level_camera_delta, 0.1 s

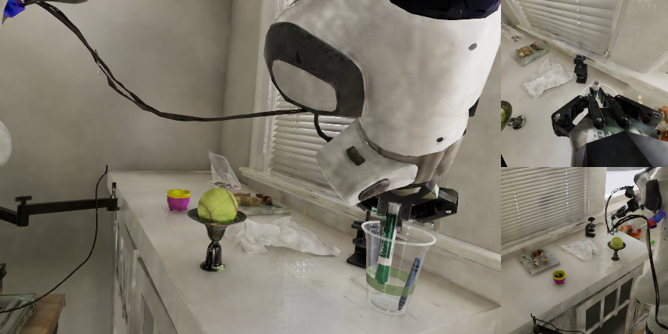R 212 118 465, 31 62 72, 91 3 -42, 17. Camera 241, 1 13 99, 100 -9 0

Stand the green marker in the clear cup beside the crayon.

R511504499499501497483
